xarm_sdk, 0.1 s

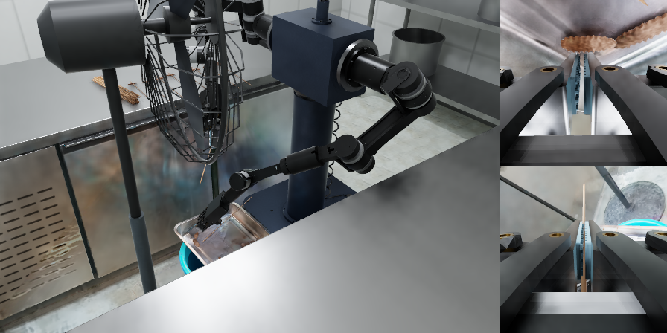R 417 -30 742, 40 68 -61, 31 -73 -61, 1. L 499 -80 350, 51 -40 -77, 64 77 3, 3. Camera 1024 1099 1522, -46 -69 -56, -83 56 0
right.set_servo_cartesian([416.9, -30.0, 741.9, -134.8, -30.3, -3.9])
right.set_gripper_position(13)
left.set_servo_cartesian([499.3, -79.7, 350.1, 178.0, 40.0, 138.9])
left.set_gripper_position(33)

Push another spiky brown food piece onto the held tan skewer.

right.set_gripper_position(0)
left.set_servo_cartesian([490.5, -75.7, 349.2, 178.0, 38.5, 134.3])
left.set_gripper_position(45)
